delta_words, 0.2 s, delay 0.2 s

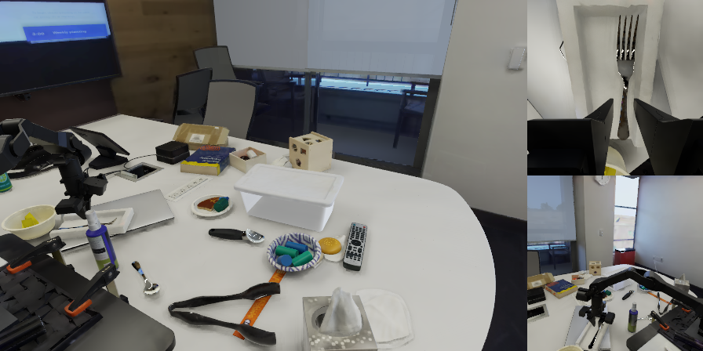R -585 539 853, 0 100 1, 10 1 -99, 24. Camera 620, -2 44 90, 100 4 0

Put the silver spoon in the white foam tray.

R up 7 tipaway 0 open 2
